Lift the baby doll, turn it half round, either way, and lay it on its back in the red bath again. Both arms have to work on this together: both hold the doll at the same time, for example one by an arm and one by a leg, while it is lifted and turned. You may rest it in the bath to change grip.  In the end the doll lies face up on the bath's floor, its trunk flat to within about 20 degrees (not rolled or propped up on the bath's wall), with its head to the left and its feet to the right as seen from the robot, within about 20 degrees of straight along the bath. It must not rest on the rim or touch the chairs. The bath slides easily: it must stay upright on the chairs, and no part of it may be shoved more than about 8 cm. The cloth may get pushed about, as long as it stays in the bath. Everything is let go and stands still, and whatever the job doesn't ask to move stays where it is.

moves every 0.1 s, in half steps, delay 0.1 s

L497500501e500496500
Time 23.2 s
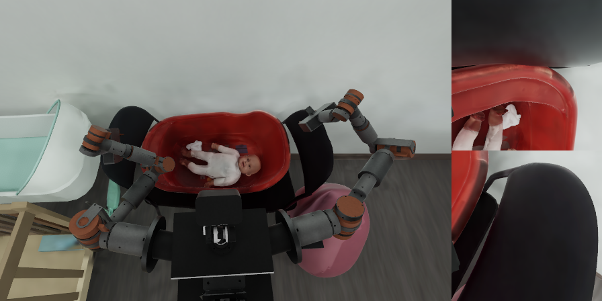C561 R596724414497584555581470550072e658711370 L379738393497582557495443582072e434733362

R499506497 L494496503499498497500e500486504
R499506497 L490496506497496494500e500472509
L485496508493496492500e501458512
L483496507492496489500e501444514
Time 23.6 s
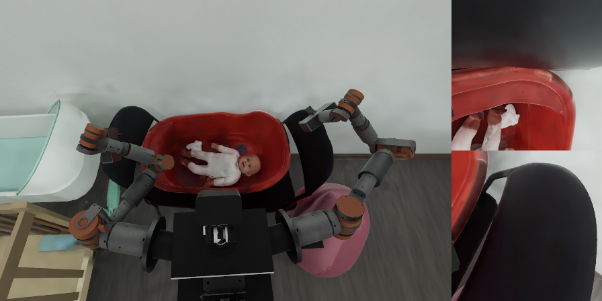C561 R597724414497584555581470550072e659711370 L377738393499583555491445583072e434728364

L484496510491496486500e501432516
L487496511488500485500e499422515
L493496510486504484500e496412512
L501496512484508483500e496406507
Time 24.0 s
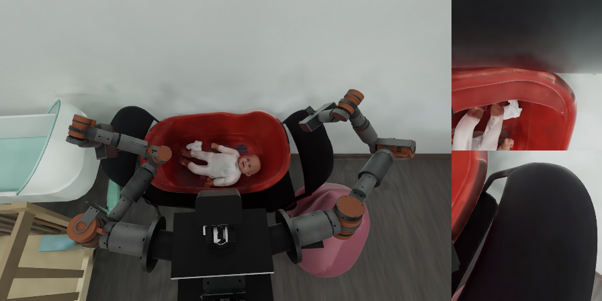C561 R596724414497584555581470550072e659711370 L374738395507588547484454588072e434713366

L508496515484512483500e495400502
L516492517486520484500e494396495
L526488518487526486500e492392489
L532484521490530488500e491394482
